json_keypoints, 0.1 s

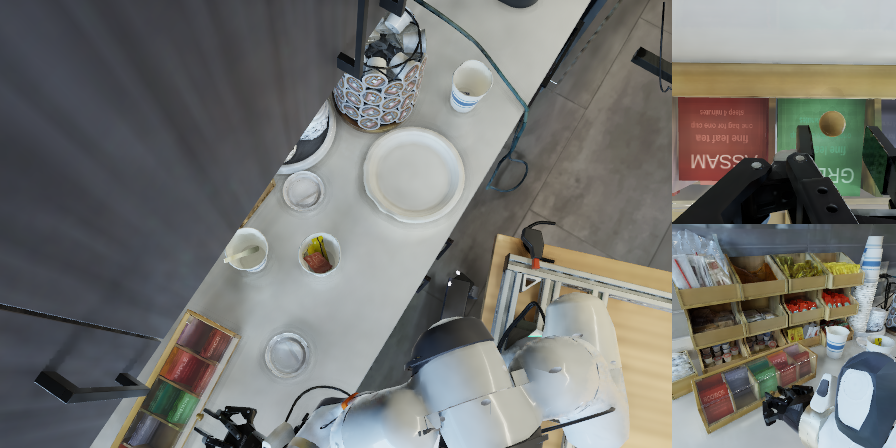R 622 272 55, 90 -18 -39, 19 98 0, 36. Camera 393 120 1389, 6 -22 -97, -96 -27 0
{"arm": {"points": [513.7, 293.7, 101.9, 616.6, 245.0, 54.9, 627.4, 299.6, 54.8]}}

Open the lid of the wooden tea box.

{"arm": {"points": [520.3, 292.5, 93.2, 622.1, 243.5, 44.2, 633.2, 298.2, 44.4]}}
